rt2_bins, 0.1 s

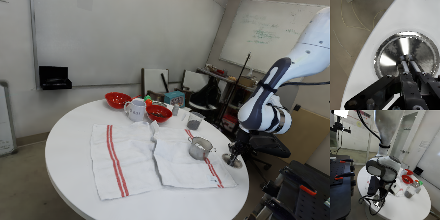R 379 -258 19, 0 0 -100, 41 91 0, 4. Camera 256 511 473, 56 -72 -41, -69 -68 25

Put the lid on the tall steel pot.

0 129 127 127 128 128 128 254
